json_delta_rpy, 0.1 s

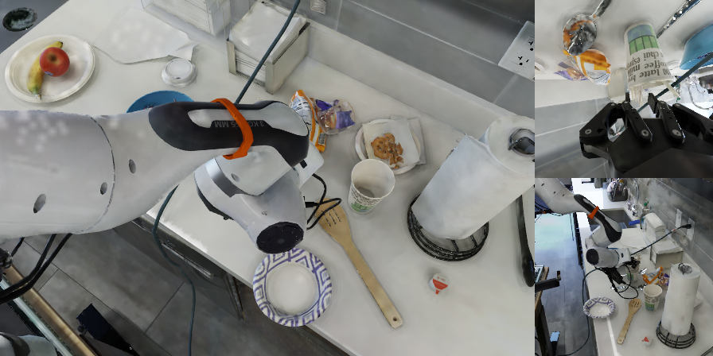R 652 -65 137, 64 61 -46, -61 77 18, 39. Camera 269 -390 862, 35 30 -89, 64 -77 0

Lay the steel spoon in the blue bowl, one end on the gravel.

{"arm": {"grip": 0.44}}
